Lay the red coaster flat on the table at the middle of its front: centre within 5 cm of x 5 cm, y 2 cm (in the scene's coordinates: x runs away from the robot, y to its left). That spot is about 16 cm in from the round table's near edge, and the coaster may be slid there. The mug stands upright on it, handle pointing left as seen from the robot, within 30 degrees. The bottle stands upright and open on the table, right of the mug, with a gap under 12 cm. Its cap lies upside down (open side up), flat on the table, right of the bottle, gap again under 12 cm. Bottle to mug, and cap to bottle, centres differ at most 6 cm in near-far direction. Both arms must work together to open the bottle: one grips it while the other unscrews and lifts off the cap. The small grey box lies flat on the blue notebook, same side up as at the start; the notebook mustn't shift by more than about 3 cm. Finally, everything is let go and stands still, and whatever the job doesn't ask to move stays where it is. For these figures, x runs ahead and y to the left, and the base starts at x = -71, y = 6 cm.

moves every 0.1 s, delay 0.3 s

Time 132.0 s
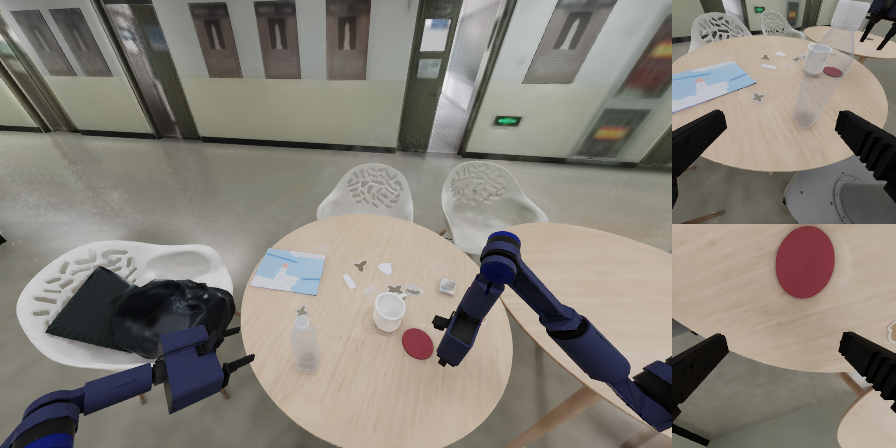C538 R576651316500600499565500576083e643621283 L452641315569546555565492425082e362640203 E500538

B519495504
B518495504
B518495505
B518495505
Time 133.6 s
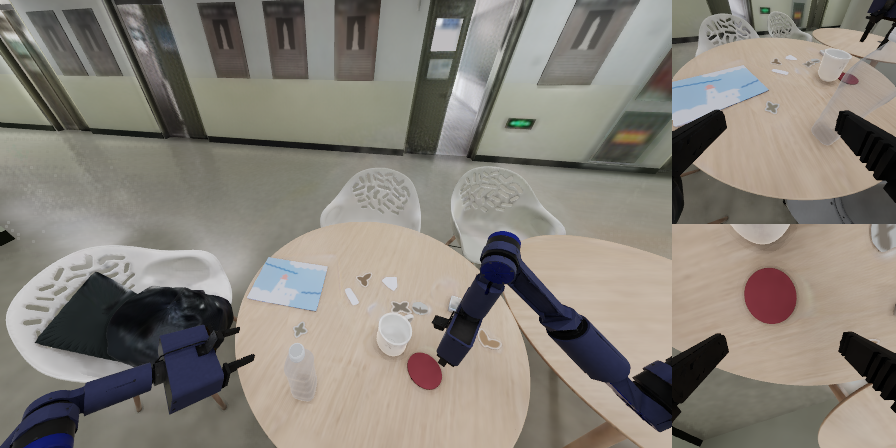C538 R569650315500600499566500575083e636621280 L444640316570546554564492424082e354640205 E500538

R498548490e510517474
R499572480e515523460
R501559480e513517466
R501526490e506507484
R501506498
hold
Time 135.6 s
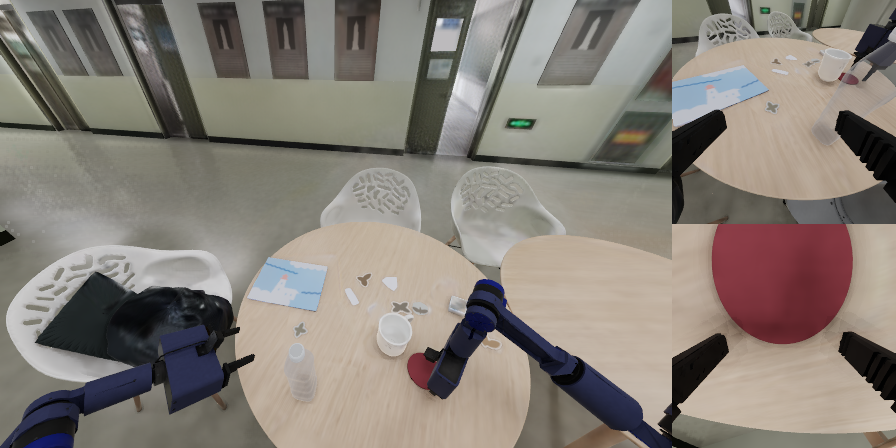C538 R568677308500600500566500575083e640629267 L444640316570546554564492424082e354640205 E500538

R499504499
R499504499
R499504500
R500503500
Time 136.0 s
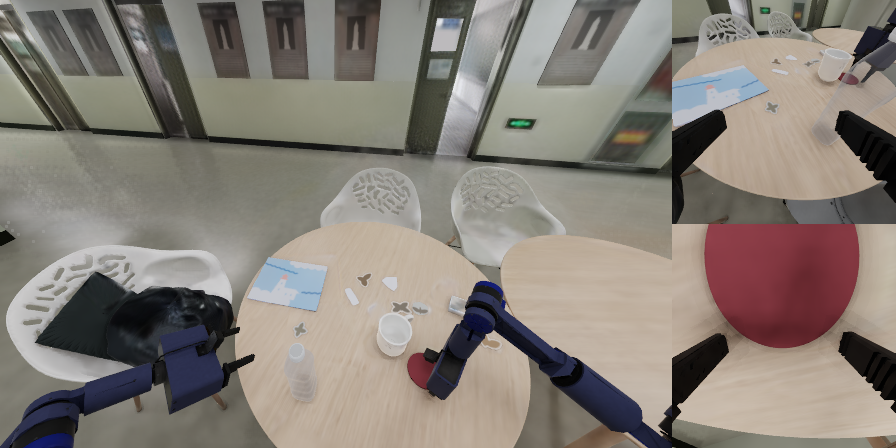C538 R568679308500600500566500575083e640629266 L444640316570546554564492424082e354640205 E500538

hold
hold
hold
hold
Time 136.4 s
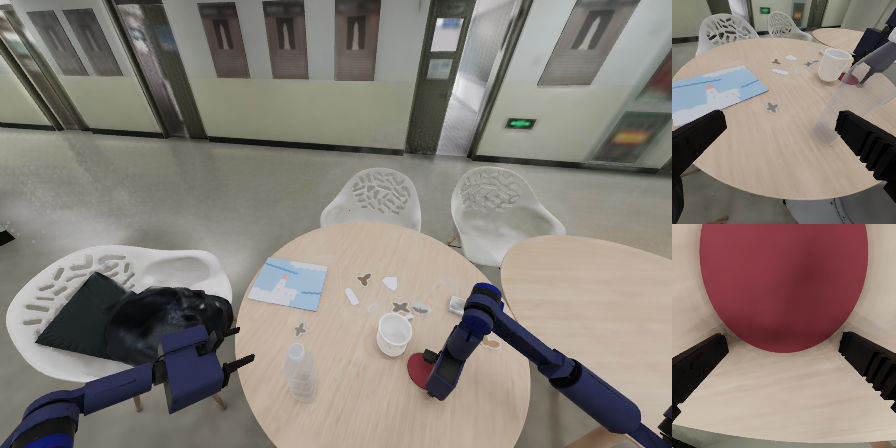C538 R568680308500600500566500575083e640629266 L444640316570546554564492424082e354640205 E500538

R499502500500499501500
R499504501
R498502504
R497500506
R496500505
R496500504
R498500501500500499460
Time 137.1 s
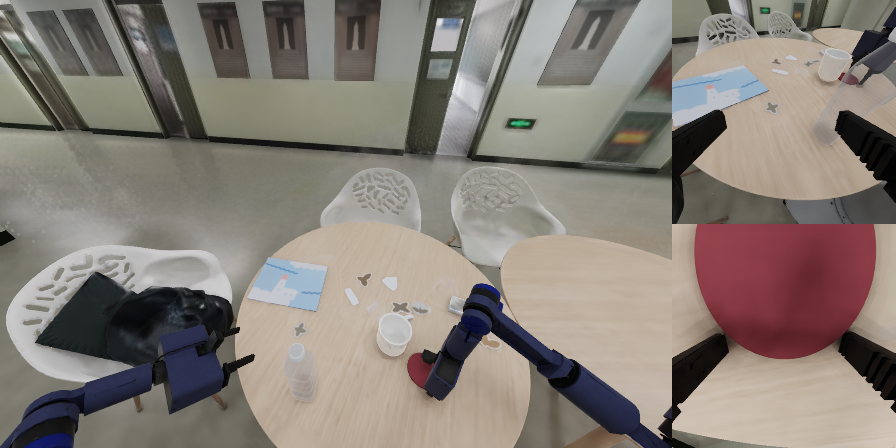C538 R567681309499600499565501576083e639630266 L444640316570546554564492424082e354640205 E500538

R500500500500500499460
R500500500500500500460
R500500500500500500460
R500500500500500500460
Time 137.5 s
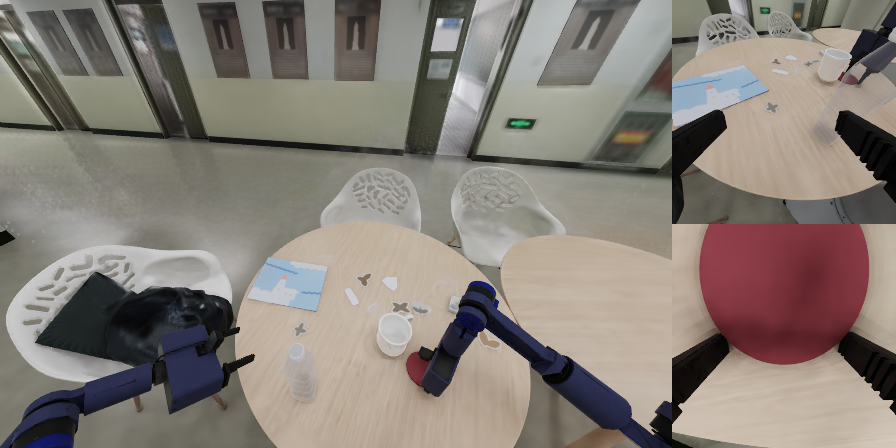C538 R566681311500600500565500576082e638630267 L444640316570546554564492424082e354640205 E500538

R500497500
R500494500
R500490500
R500487500
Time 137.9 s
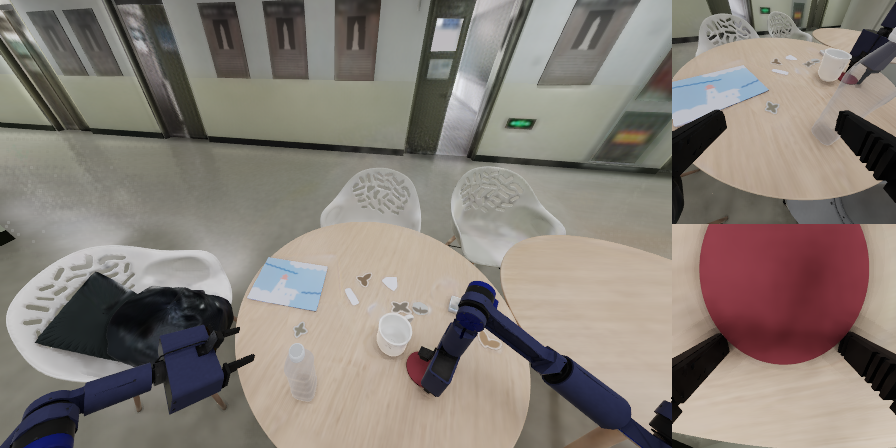C538 R566681311500600500565500576081e638630268 L444640316570546554564492424082e354640205 E500538

R500486500
R500486500
R500492500
hold
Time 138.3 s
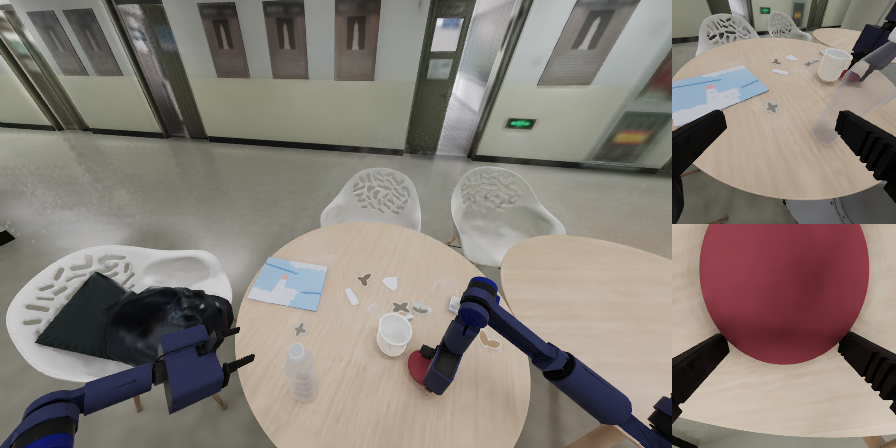C538 R566677310501600499565500576081e638629269 L444640316570546554564492424082e354640205 E500538

hold
hold
R496501496500499500490
R491502493500497500490
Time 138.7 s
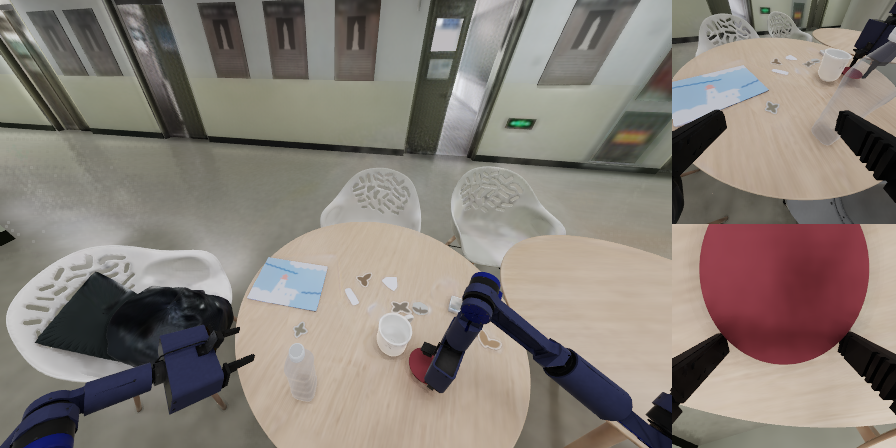C538 R566674310501600499565500576081e637628270 L444640316570546554564492424082e354640205 E500538

R490502491500496500490
R491501491500496500490
R490501491500496500490
R490502491500496500490
R490501491500496500490
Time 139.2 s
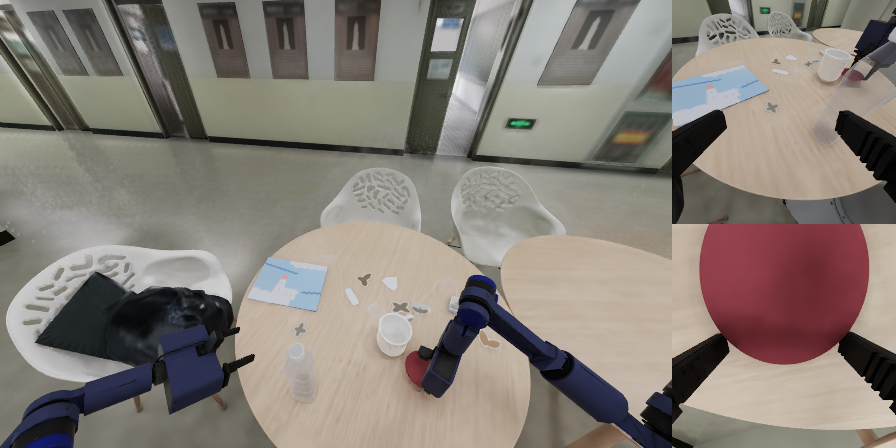C538 R563674308500600500562500578081e636629270 L444640316570546554564492424082e354640205 E500538

R489501491500496500490
R489500491500496500490
R489500491500495500490
R489500492500495500490e496498505
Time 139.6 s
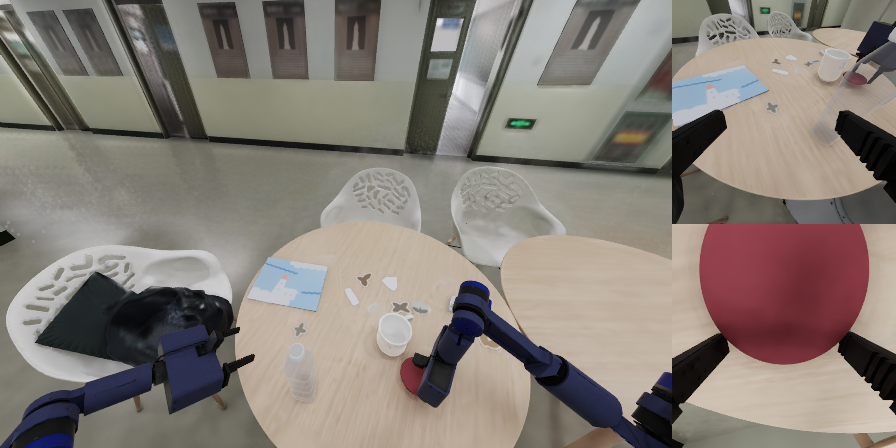C538 R558675304500600500557500582081e633630271 L444640316570546554564492424082e354640205 E500538

R489500493500496500490e496498506
R489500494500496500490
R489501494500496500490
R489500495500496500490
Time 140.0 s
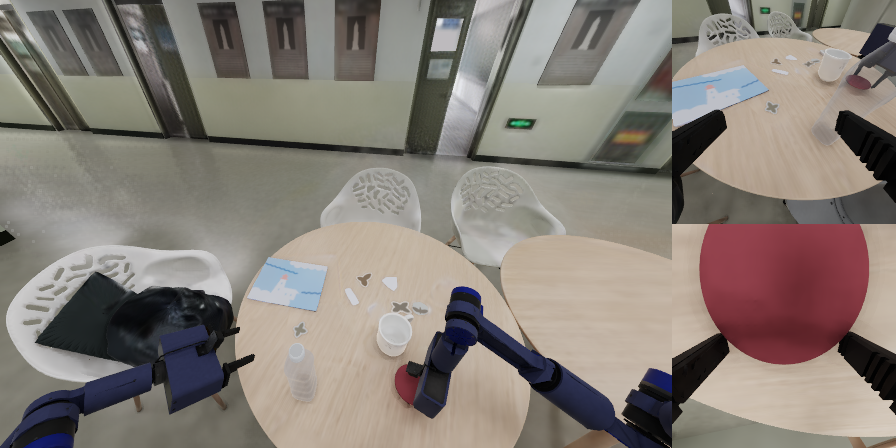C538 R554675300501600500551500586081e630630272 L444640316570546554564492424082e354640205 E500538

R488500495500496500490
R488500496500496500490
R488500496500496500490
R488500498500496500490
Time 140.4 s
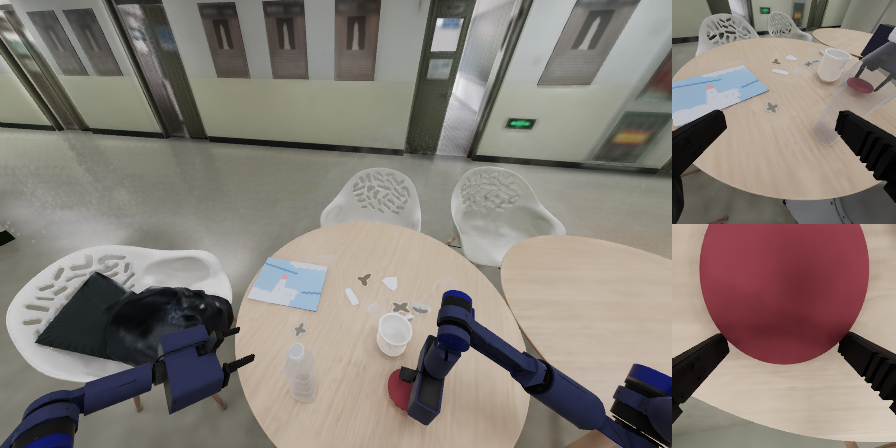C538 R549675298500600500547500589081e627631273 L444640316570546554564492424082e354640205 E500538

R488501498500496501490
R488501499500496501490
R487500499500496500490e491496509
R487500500500496500490e490495510
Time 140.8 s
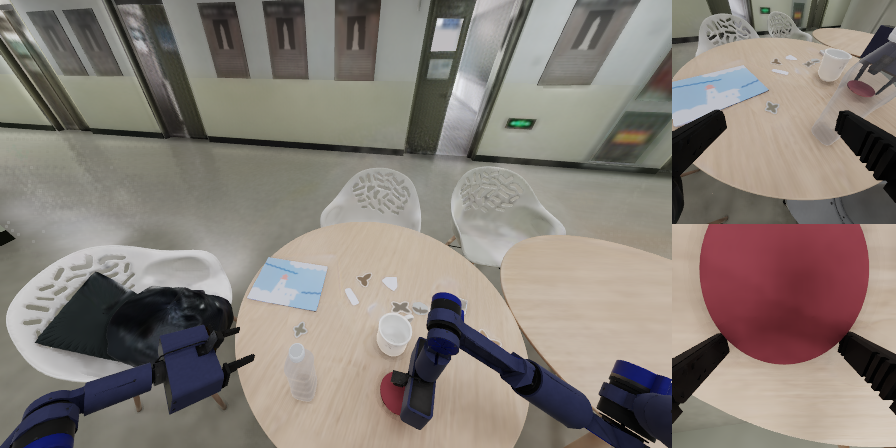C538 R544675297500600500541500591081e623631275 L444640316570546554564492424082e354640205 E500538

R487500501500496500490
R487500501500496500490
R486500502500496500490
R486500503500496500490
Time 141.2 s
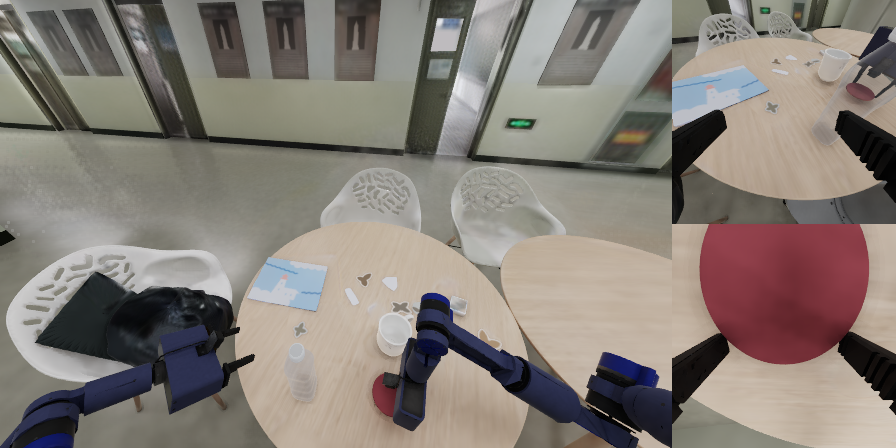C538 R539675296500600500536500593081e619630277 L444640316570546554564492424082e354640205 E500538

R487500503500496500490
R487500503500496500490
R486500503500496500490
R486500503500496500490
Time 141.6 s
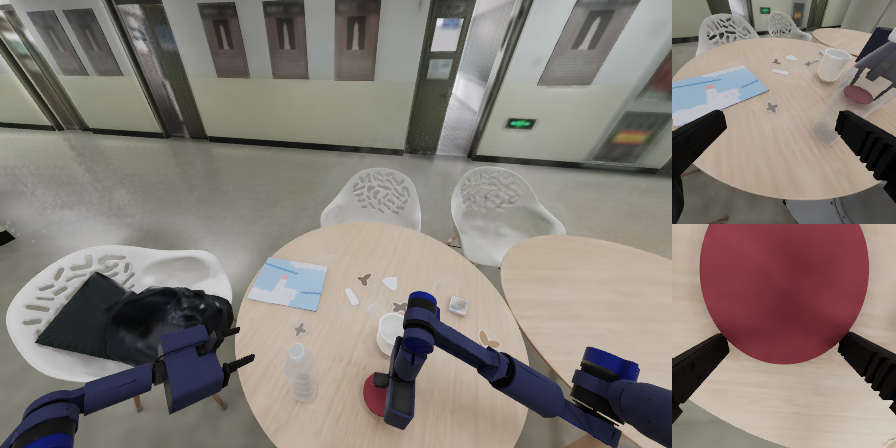C538 R534675297500600500531500595081e614630279 L444640316570546554564492424082e354640205 E500538

R486500503500496500490
R487500503500496500490
R487500503500496500490
R490503502
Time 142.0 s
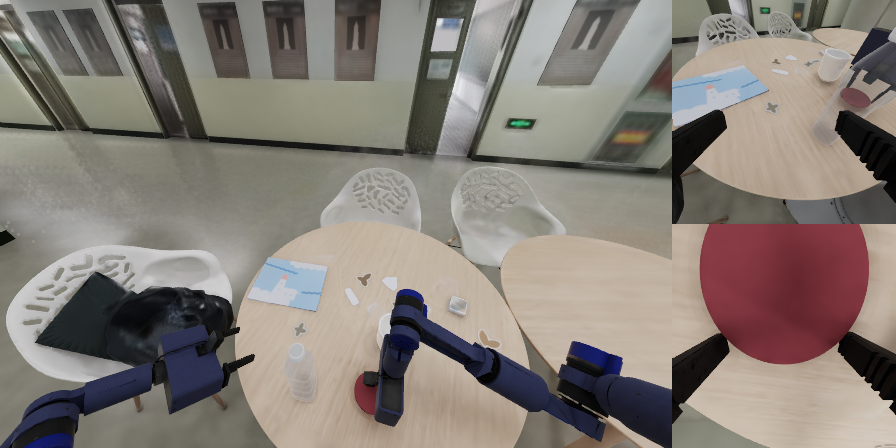C538 R528675299500600500524500597081e608629282 L444640316570546554564492424082e354640205 E500538

R493507502500498500490
R496510501
R499511500
R500508500
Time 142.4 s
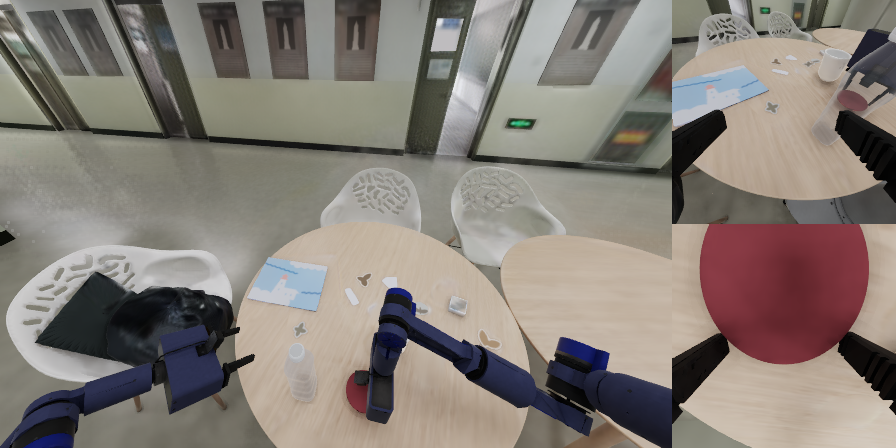C538 R523676300500600500520500598081e604628283 L444640316570546554564492424082e354640205 E500538

R500506500
R500506500
R500505500
R500504500
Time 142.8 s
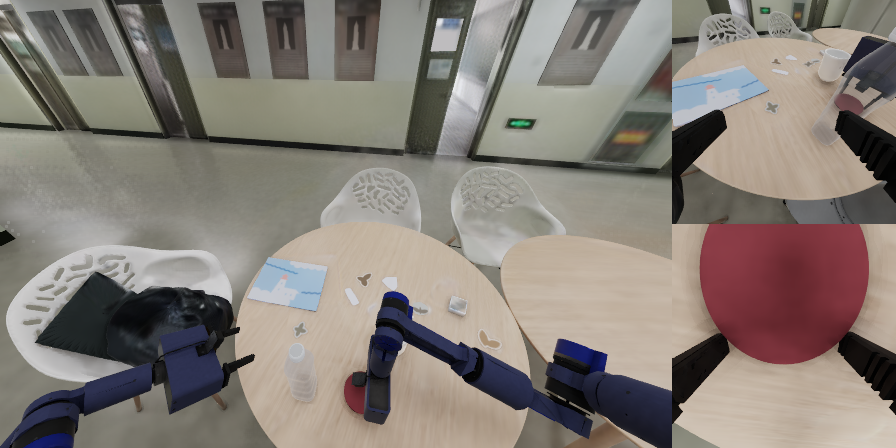C538 R522679300500600500519500598081e604629282 L444640316570546554564492424082e354640205 E500538

R500503500500500500514
hold
hold
hold
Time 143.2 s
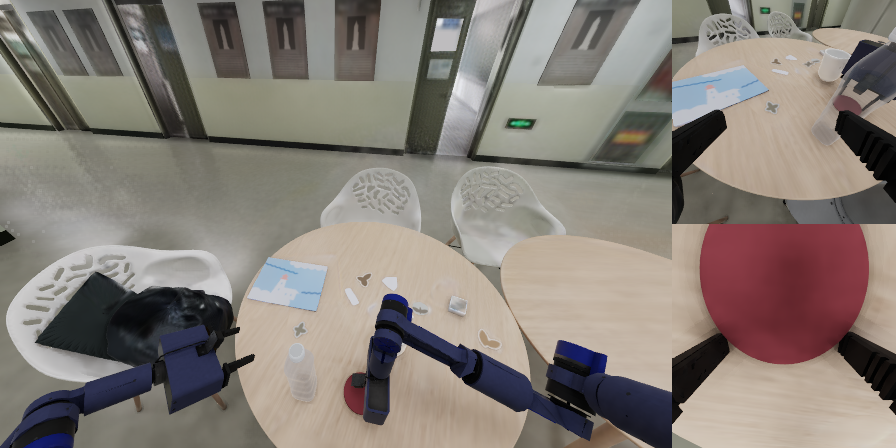C538 R522681300500600500519500598081e604629282 L444640316570546554564492424082e354640205 E500538

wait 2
R500494500
R500488500
R500486500
R500486500
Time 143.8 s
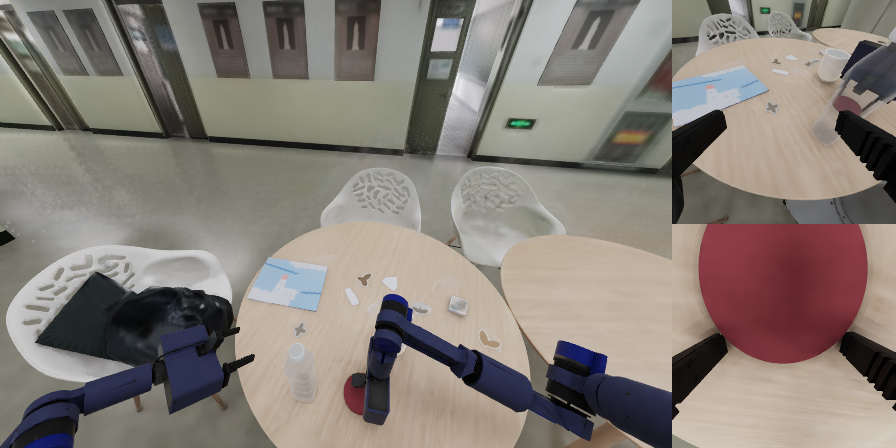C538 R522681300500600500519500598084e604629282 L444640316570546554564492424082e354640205 E500538

R500486500
R500486500
R499492500
R499498500
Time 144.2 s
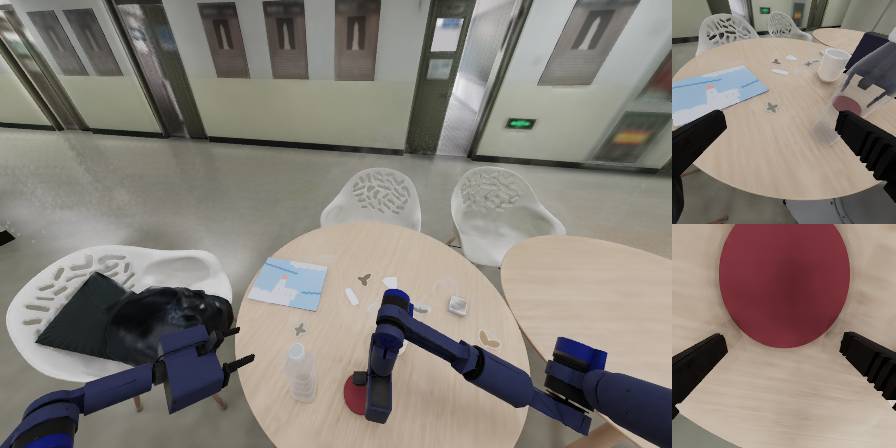C538 R523676300501600500519500598084e604628283 L444640316570546554564492424082e354640205 E500538

hold
hold
hold
R498500495498502502500e502503497
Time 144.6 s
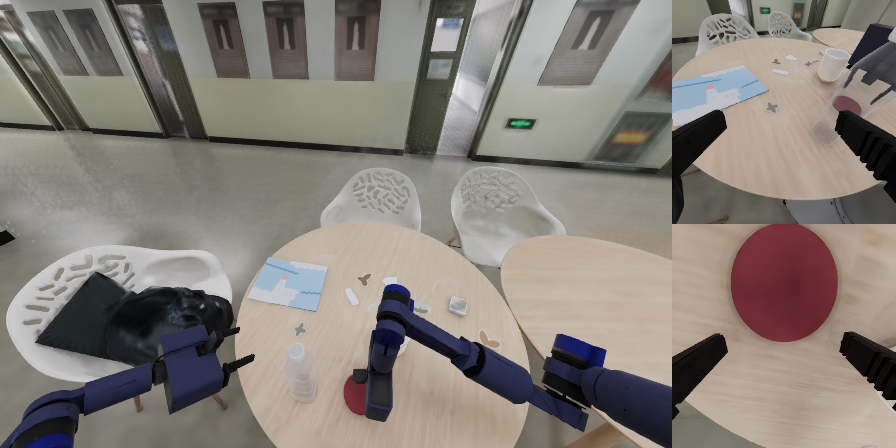C538 R522673300500600500519500598084e603628284 L444640316570546554564492424082e354640205 E500538

R490500482493506508500e505511488
R481497467487512515500e510520475
R476492456481518521500e514527463
R474483450475523524500e518531452
R477472450471527525500e520531442
R482461455469530525500e523529435
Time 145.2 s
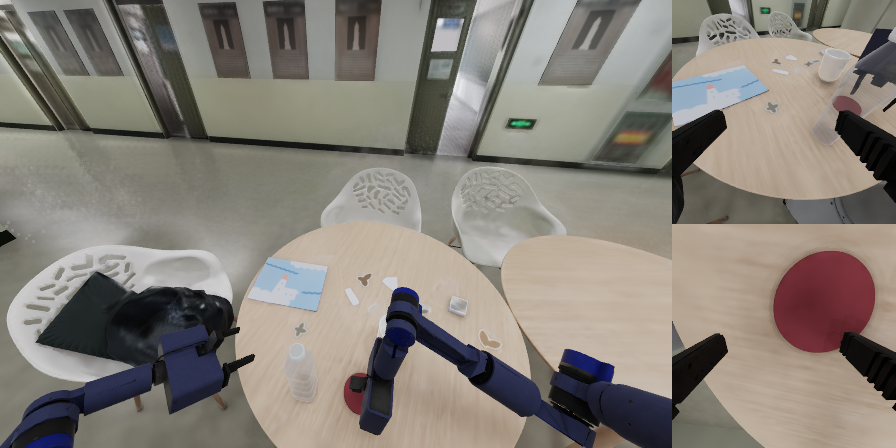C538 R516671290483598487530518594084e606633276 L444640316570546554564492424082e354640205 E500538

R491454463468531524500e525523429
R501450471467530522500e525517428
R509450478468528518500e524510430
R515454482470524515500e523503435
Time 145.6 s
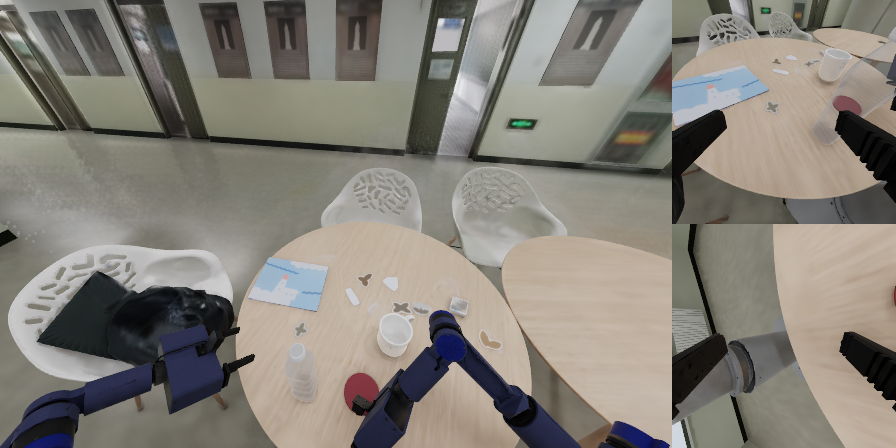C538 R507657270439572466548567557084e614645252 L444640316570546554564492424082e354640205 E500538

R517459485474519513500e521498442
R516467488478515510500e517496453
R513475491484511507500e513495465
R508486494491506503500e507496480
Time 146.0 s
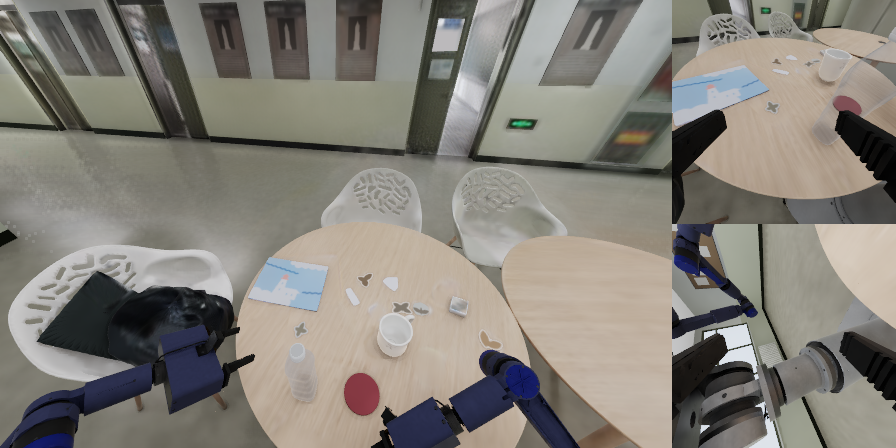C538 R510635262412537471538592501084e624649225 L445640316570546554564492424082e354640205 E500538

R503495497497502501500e502499493
hold
hold
hold
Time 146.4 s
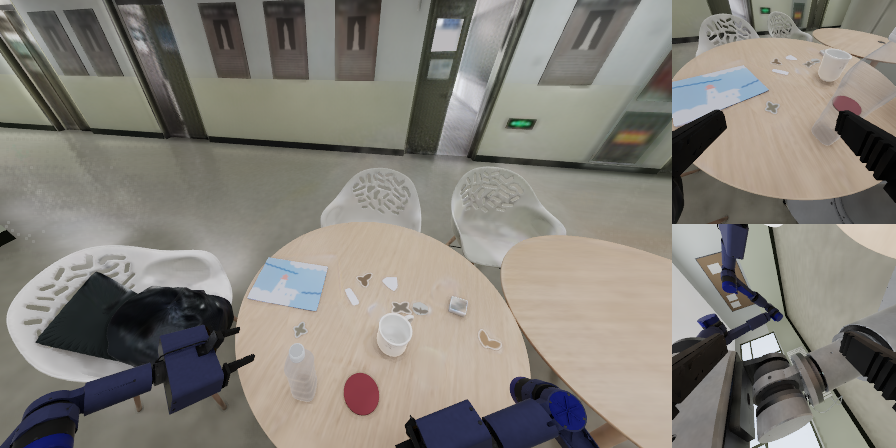C538 R515626258406524477529593477084e628647211 L445640316570546554564492424082e354640205 E500538

hold
R501497503496502502500e500500495
R504488511484510506500e499497478
R512481521471519512500e499493456
R524480532461526516500e500486439
R540486542453530519500e500478431
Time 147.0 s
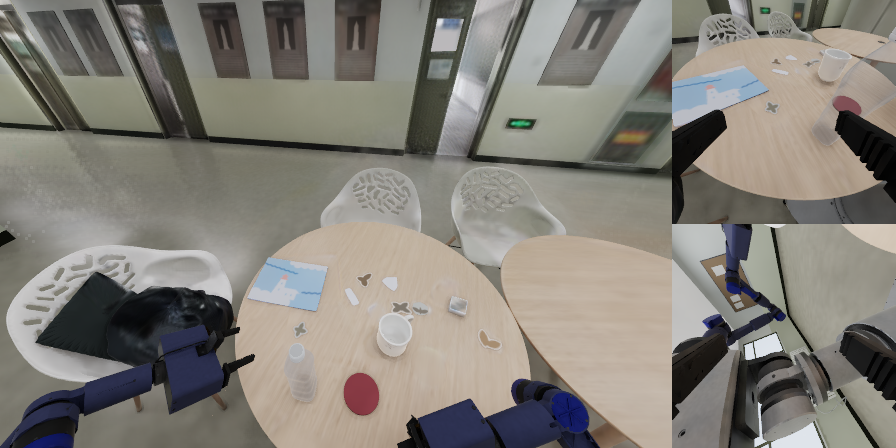C538 R515624259404520479525592471084e628647208 L444640316570546554564492424082e354640205 E500538

R556497545451531520500e500471428
R568510542453531519500e500465432
R570517533460528517500e500463442
R561518522469522514500e501468456
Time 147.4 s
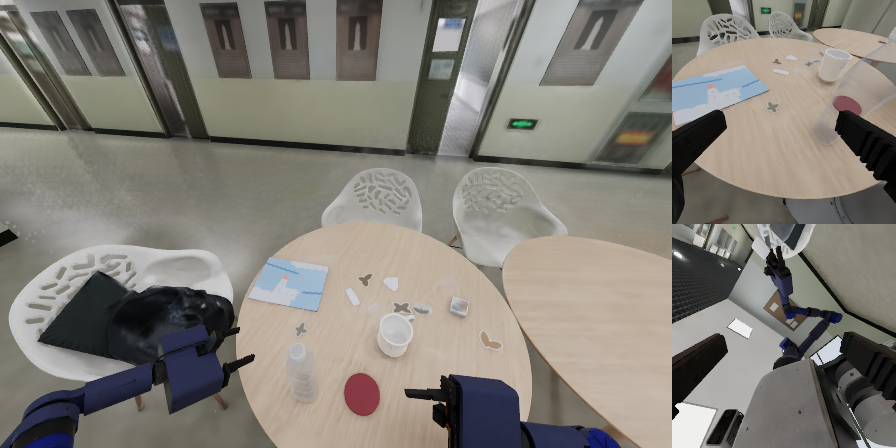C538 R528615274402492516482558420084e627638182 L444638315570546554564492424082e352638205 E500538

R539513511482514508500e501479474
R515506503493505502500e500491490
R503502500
hold
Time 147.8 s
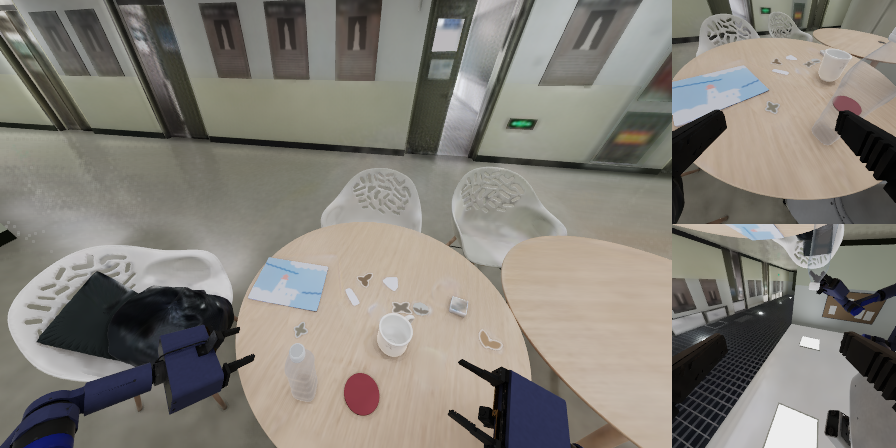C538 R554623288417490555445504417084e628627163 L445640316570546554564492424082e354640205 E500538

hold
hold
L505504496501499499500e505501492
L517515486503499498500e517502471
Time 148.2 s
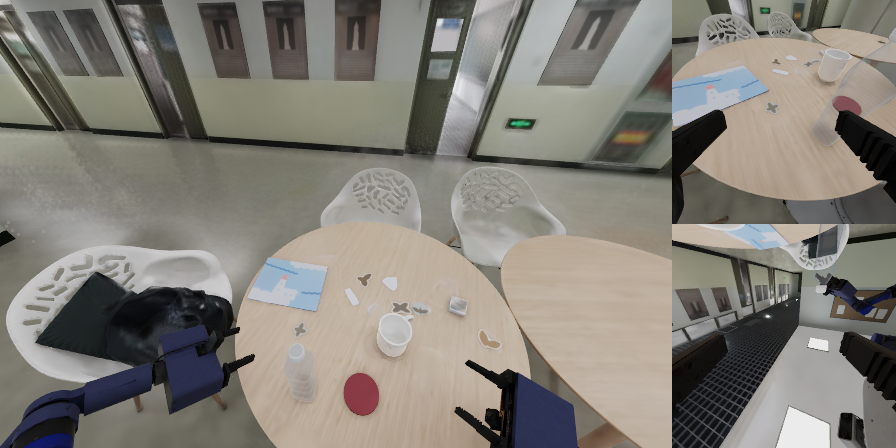C538 R557624288419491557442500418084e628626161 L445640316570546554564492424082e354640204 E500538

L531524471505498497500e530499448
L540523459506497497500e539492432
L539515455507497497500e541484430
L532506460507496497500e535479439
L521502472504497498500e524483460
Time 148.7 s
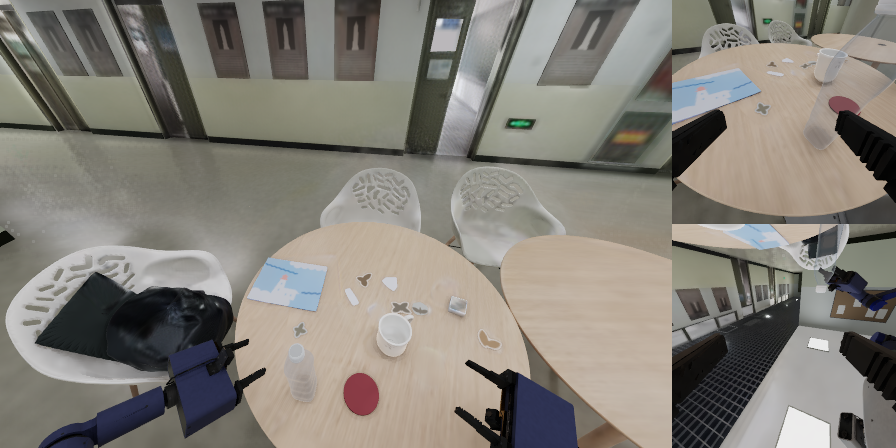C538 R557624288419491557442500418084e629626161 L453646308570540559566496425082e362639191 E500538

L508500489e509493485
L501500498
hold
hold
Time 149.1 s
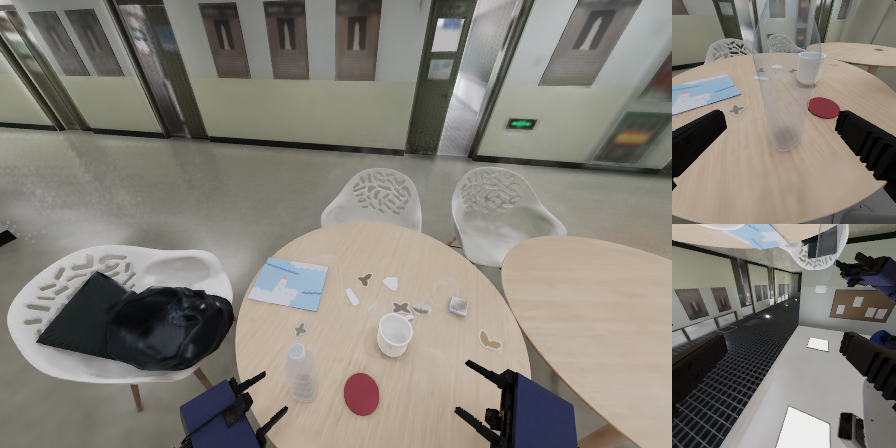C538 R557624288418491557443500418084e629626161 L465649294569533565569500427082e374632170 E500538

hold
L505500503
L509502506
L510502506
L510501506
L510502507
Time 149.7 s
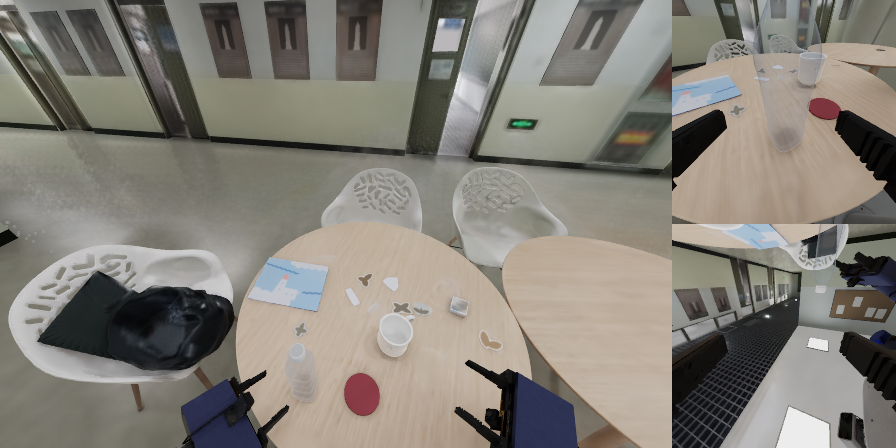C538 R557624288419491557442500418084e628626161 L466649295568533565569500428082e376633170 E500538

L510502507
L510503507
L509503507
L508503508
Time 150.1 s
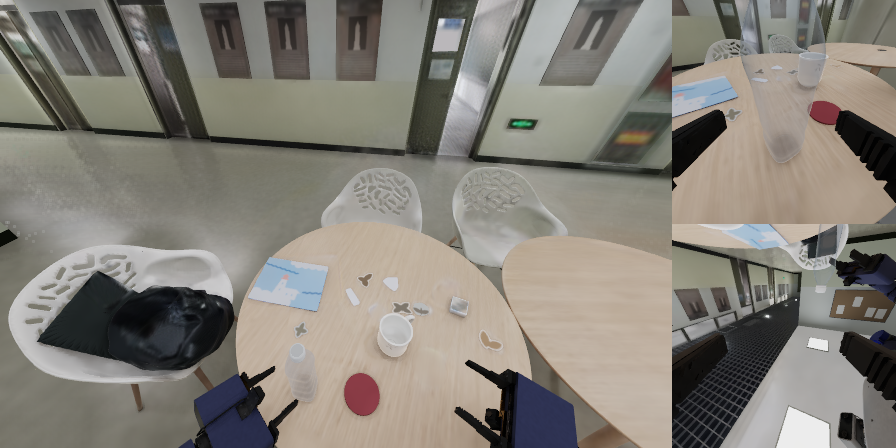C538 R557624288419491557442500418084e628626161 L470650297568533565569500428082e381636172 E500538

L509504508
L509504508
L508504509
L508503509
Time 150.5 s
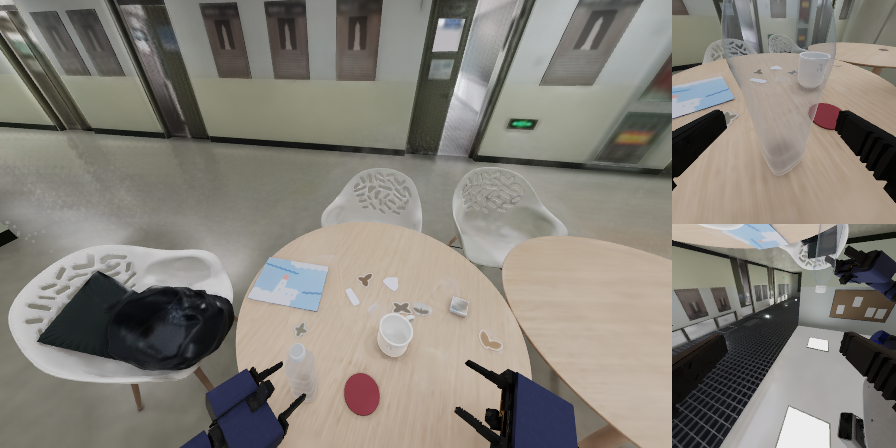C538 R557624288419491557442500418084e628626161 L474651300568533565569500428082e385639175 E500538

L509503508
L507503506
L505502505
L503502503500500500460
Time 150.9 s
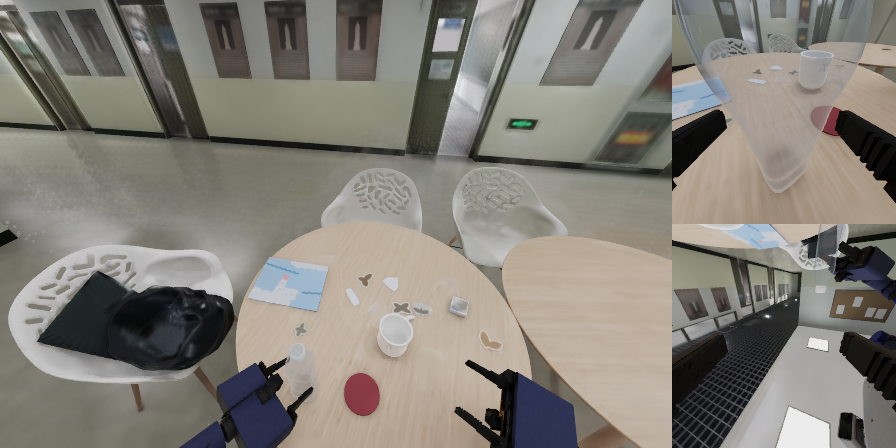C538 R557624288419491557442500418084e628626161 L478653304568533565569500428082e388641179 E500538

L501501501500500500460
L500500500500500500460
L500500500500500500460
L500500500500500500460
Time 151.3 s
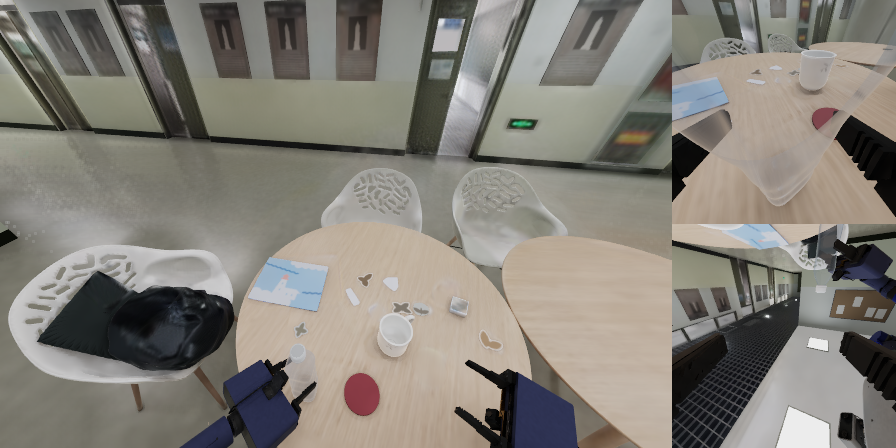C538 R557624288419491557442500418084e628626161 L479654306568533565569500428074e390642180 E500538

L500500500500500500460
L500497500
L500494500
L500490500
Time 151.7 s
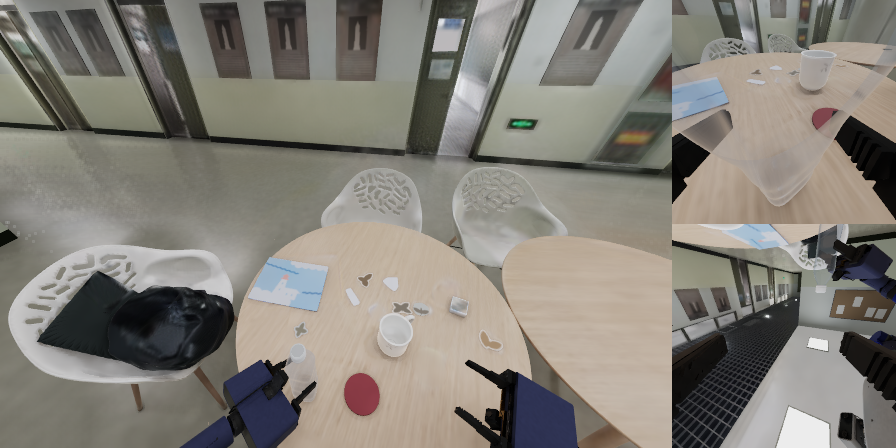C538 R557624288419491557442500418084e628626161 L479654306568533565569500428073e390642180 E500538

L500487500
L500486500
L501485500
L501485500
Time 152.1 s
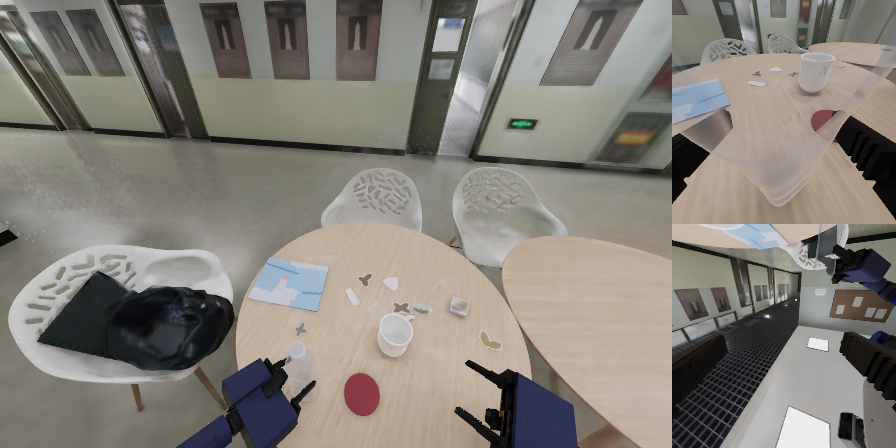C538 R557624288419491557442500418084e628626161 L479651305568533565569500428073e391642180 E500538

L500485500
L500486500
L500486501
L500486501
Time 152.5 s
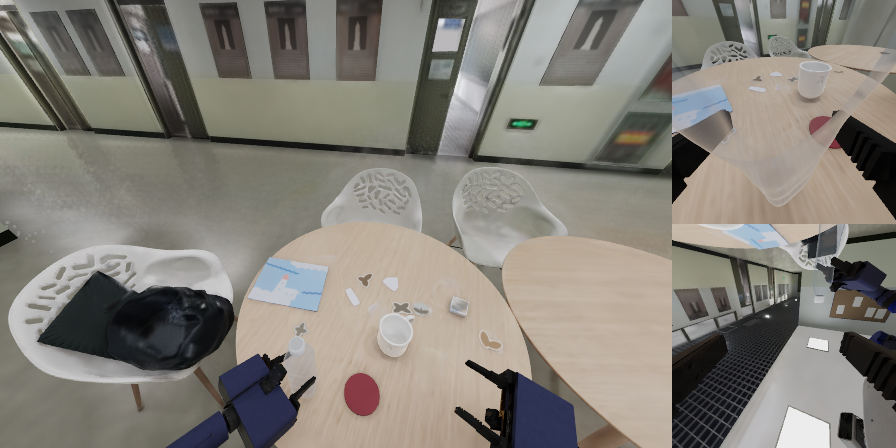C538 R557624288419491557442500418084e628626161 L480645305568533565569500428073e394643181 E500538

L500485500
L500491500
L500498500
hold
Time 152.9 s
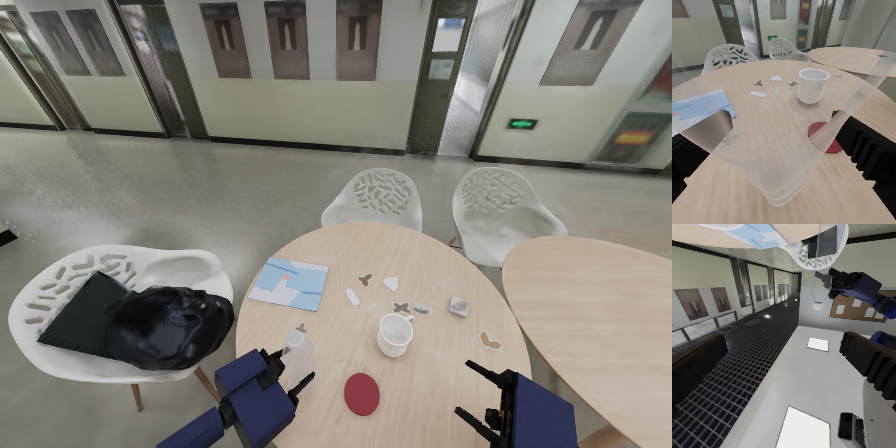C538 R557624288419491557442500418084e628626161 L480639306568533565569500428073e396643182 E500538

hold
L510502501499501500490e505502504
L536510501498504499490e515505513
L568516499498507498490e527508523
L592517494499510498490e536509532
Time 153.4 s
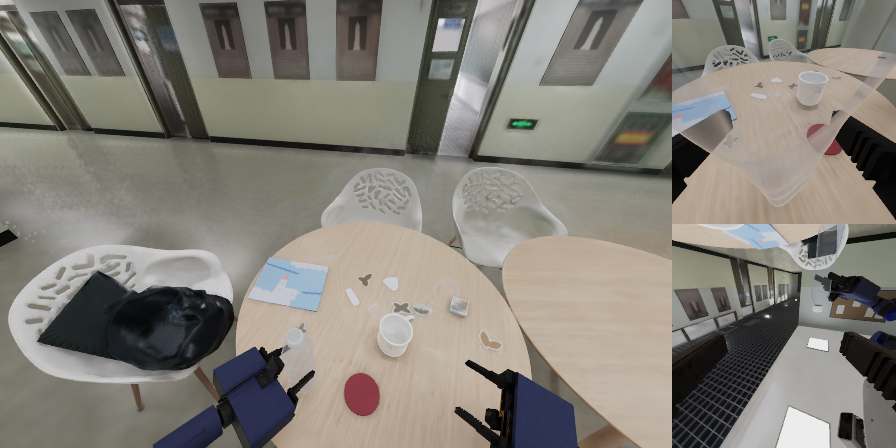C538 R557624288419491557442500418084e629626161 L480638306569533565569500427073e398644183 E500538

L605514489500512499490e541507538
L607510484501513500490e543504540
L596504481503513501490e539500536
L575502481503510501490e531498529
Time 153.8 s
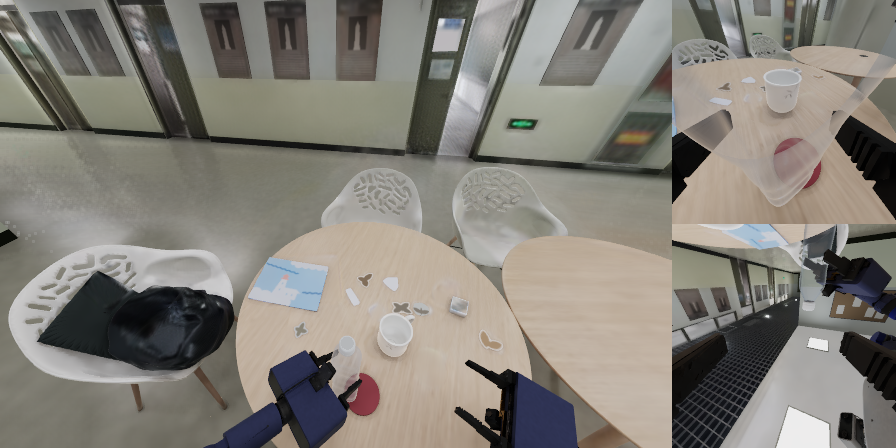C538 R557624288419491557442500418084e628626161 L511646303576534555560496420073e409647193 E500538

L543499489502506500490e518498517
L517499496e508499507
L503499500
hold
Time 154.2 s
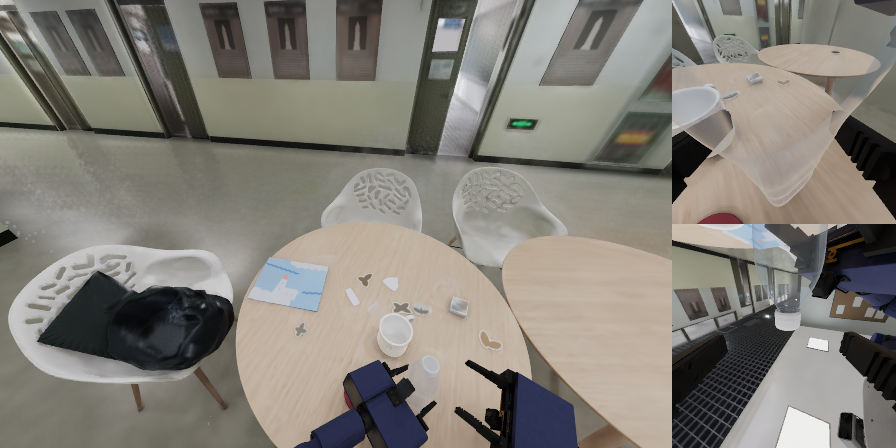C538 R557624288419491557442500418084e628626161 L547648295584534543546499411073e423647206 E500538

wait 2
R491502507e496507507
R473503519e492520521
R469500522e493521525
R485498511e497510513
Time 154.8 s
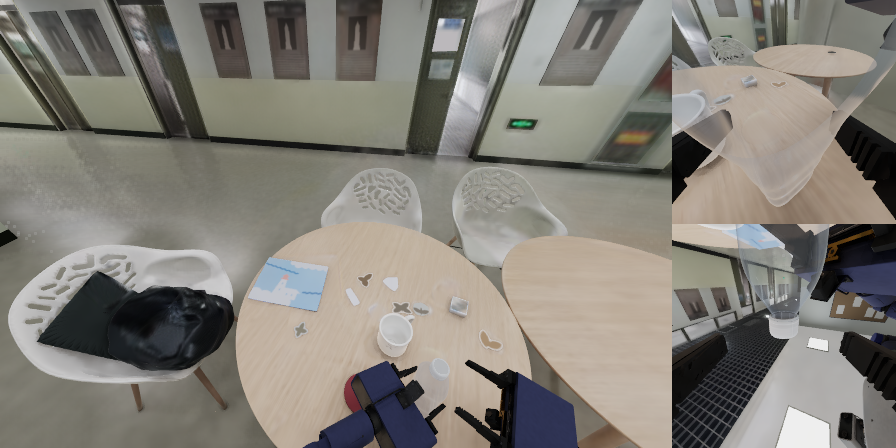C538 R556624289418491557443500418084e628626162 L549648295585533542544500410073e425647208 E500538

R497499502
hold
hold
hold
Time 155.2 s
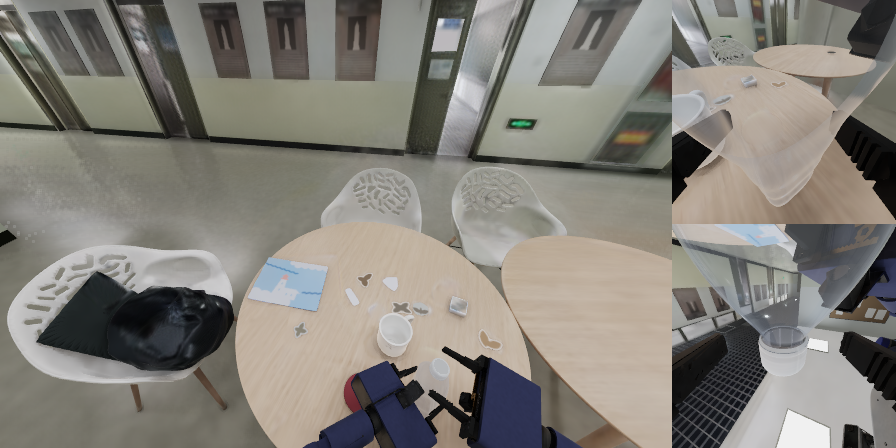C538 R547624295418491557443500418084e626632168 L549648295585533542544500410073e425647208 E500538

R500500500500500500460
R500500500500500500460
R500500500500500500460
R500500500500500500460
R500500500500500500460
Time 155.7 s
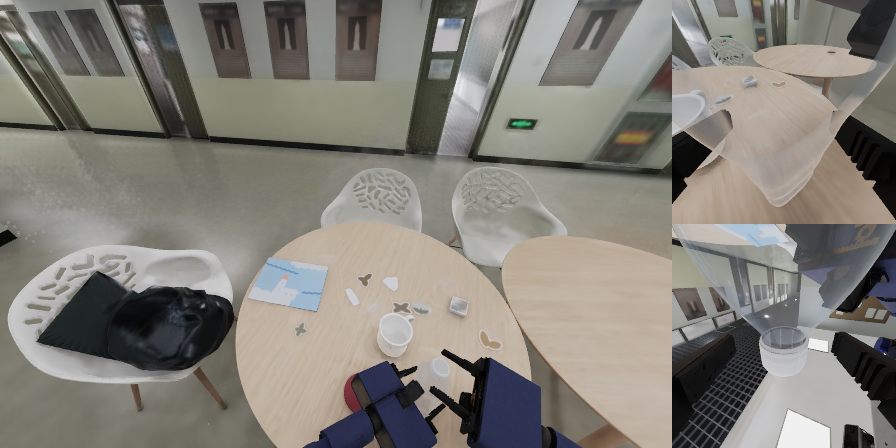C538 R548624295418491557443500418063e626632168 L549648295585533542544500410073e425647208 E500538

R500500500500500500469
R500500500500500500469
R500500500500500500469
R500500500500492500490 L500500499500505500490
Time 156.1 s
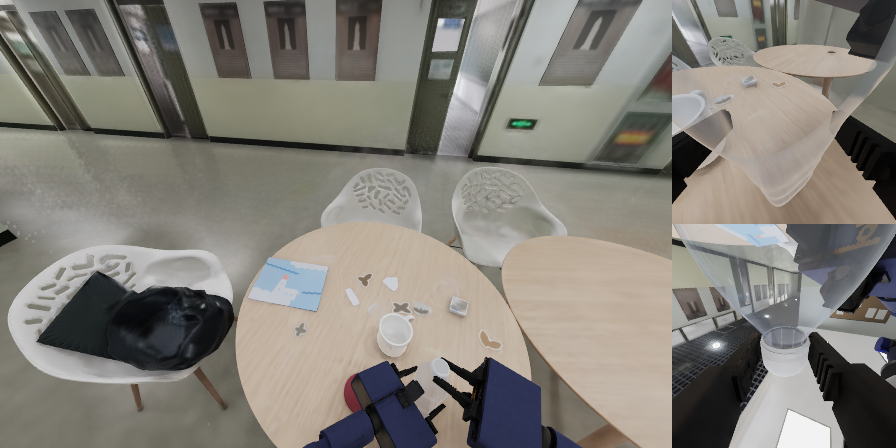C538 R548624295418491557443500418032e627633169 L549648295585533542544500410073e424647209 E500538

R500500500500484500490 L500500499500511500490
R499499499501482500490 L500500501501513501490
R500498500501482500490 L499501502501513501490
R500499500500481500490 L499499501500513500490
R500500500500482500490 L498500502500512500490
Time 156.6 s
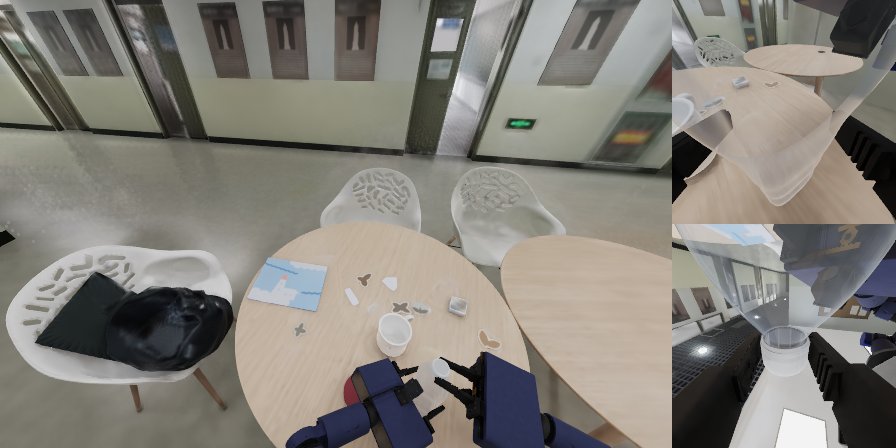C538 R548624295411491545455500411032e635635178 L550648295588533533535499406073e419649218 E500538

R500500500500481500490 L499499502500513500490
R500499500500481500490 L499500502501513500490
R500498500501482500490 L499499502501512500490
R500498500501482500490 L499499502500512500490
